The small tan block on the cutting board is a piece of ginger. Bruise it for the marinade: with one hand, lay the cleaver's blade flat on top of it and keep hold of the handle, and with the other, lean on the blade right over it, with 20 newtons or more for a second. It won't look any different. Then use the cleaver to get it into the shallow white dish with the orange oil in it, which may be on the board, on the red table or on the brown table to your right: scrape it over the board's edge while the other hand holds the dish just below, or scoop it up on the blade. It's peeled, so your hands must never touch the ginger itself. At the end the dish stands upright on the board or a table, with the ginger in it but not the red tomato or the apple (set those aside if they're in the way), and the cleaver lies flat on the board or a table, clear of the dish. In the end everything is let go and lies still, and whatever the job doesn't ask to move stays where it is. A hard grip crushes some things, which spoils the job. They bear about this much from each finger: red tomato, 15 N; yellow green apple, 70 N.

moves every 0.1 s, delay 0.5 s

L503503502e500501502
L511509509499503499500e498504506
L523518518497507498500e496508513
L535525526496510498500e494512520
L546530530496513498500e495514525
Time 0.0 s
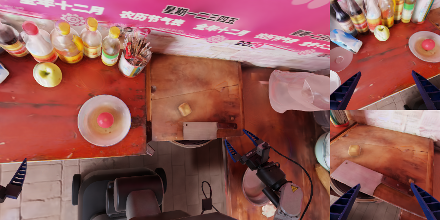C569 R653694247466557575590498543102e644637139 L447671235527560575595498468102e470646136

L555532532495515498500e495515529
L561532533495517500500e494515532
L566530530495519502500e495513534
L567527526496519504500e496512534
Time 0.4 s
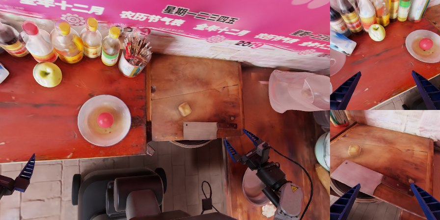C569 R653694247466557575590498543102e644637139 L455678240533562571592496461102e469648140

L565523521497519506500e498510533
L559520515498519506500e498508531
L551517511499517507500e499506529
L541514507499514507500e499504524
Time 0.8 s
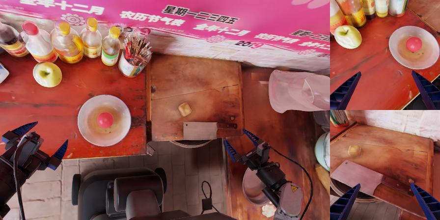C569 R653694247466557575590498543102e644637139 L479691252548567556581492441102e468654152

L531509504500510505500e499503518
L517505502500506503500e500501511
L506502501500503502500e500500505
hold
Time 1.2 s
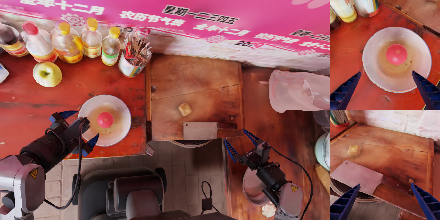C569 R653694247466557575590498543102e644637139 L502700258553574541564497423102e467657164

hold
hold
hold
L502505502500500500495
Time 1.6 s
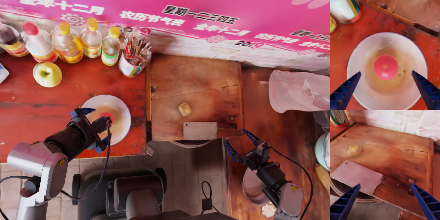C569 R653694247466557575590498543102e644637139 L511703259554576536556500417102e468658169

L505509504500500500495
L508510505500500499493e493497504
L508509506500500499493e490495505
L506510504500500500493
L508510505500500500493
L508510505500500500493
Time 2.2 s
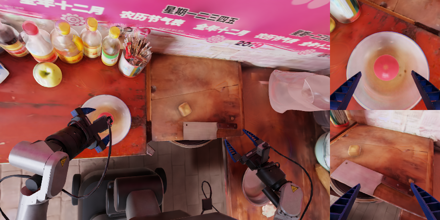C569 R653694247466557575590498543102e644637139 L511705259553577536556500417098e467658170

L509509506500500500493e499500506
L506505503500500500493e497499504
L501502501500501500493
L499500501501500500493
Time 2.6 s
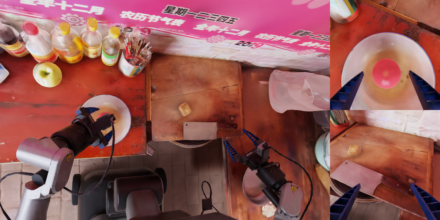C569 R653694247466557575590498543102e644637139 L514709261553577536556500417089e466658172

L500499501501500500493
L500499500500500500493
L500499500500500500493
L500499500500500500493
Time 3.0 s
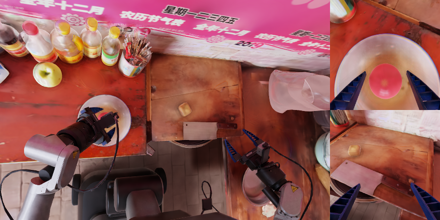C569 R653694247466557575590498543102e644637139 L516711262553577535556499417079e467658173

L500500500500500500493
L500500500500500500493
L500500500500500500493
L500500500500500500493
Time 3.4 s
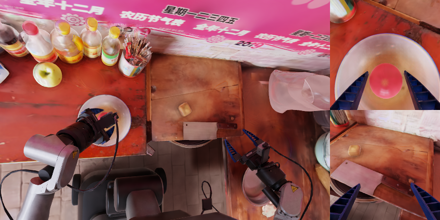C569 R653694247466557575590498543102e644637139 L516711262553577536556500417069e466658173

L500500500500500500494
hold
hold
hold
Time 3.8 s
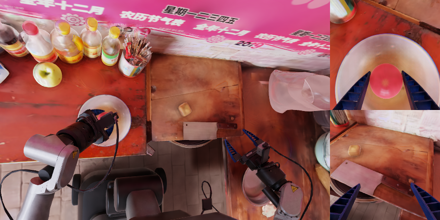C569 R653694247466557575590498543102e644637139 L516711263553577536556500417060e466658173

hold
L500495500
L500489500
L500485501
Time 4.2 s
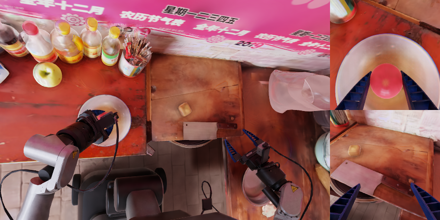C569 R653694247466557575590498543102e644637139 L516711263553577536556500417056e466658173

L501485501
L501485501
L500485501e486492504
L500485502e483490504
L500486501
L501485501
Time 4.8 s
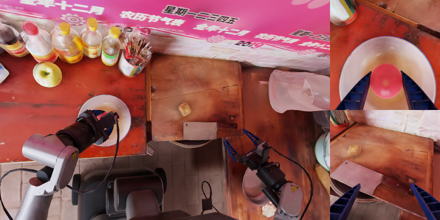C569 R653694247466557575590498543102e644637139 L516707262553577536556500417056e464657174

L500485501
L500490501e491493503
L500496501e492494502
hold
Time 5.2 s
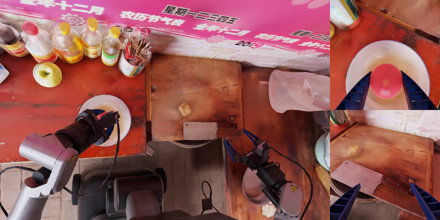C569 R653694247466557575590498543102e644637139 L516701262553577536556500417056e461654175

L501499501
hold
hold
hold
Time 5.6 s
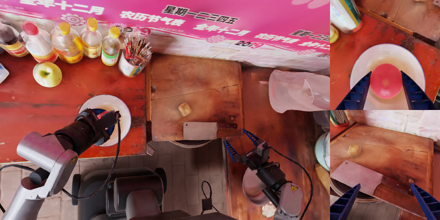C569 R653694247466557575590498543102e644637139 L516698262553577536556500417056e459653176

hold
L505500503500500499500e501501503
L518502509499501496500e504503512
L536504517498502492500e509505525
L553506523498503490500e514505537
L565508526497505491500e518503547
L572509526496506492500e523499555
L574510526497507495500e526494559
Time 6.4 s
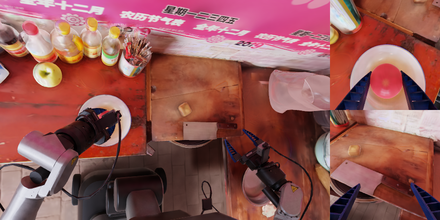C569 R653694247466557575590498543102e644637139 L519698264555576535556498417056e459653180

L570513524498507498500e529487559
L562514523499506502500e531481557
L548515525501505506500e532477553
L535512528504504509500e532474546
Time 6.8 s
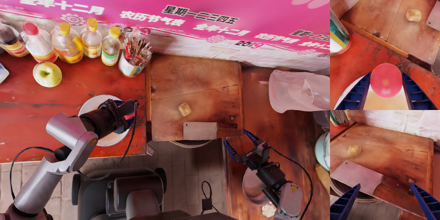C569 R653694247466557575590498543102e644637139 L543701273566570528551487415056e466653196

L522509530505502510500e529473538
L513505530506502509500e525476530
L506502526506501507500e519480521
L503500517504500504500e511488512
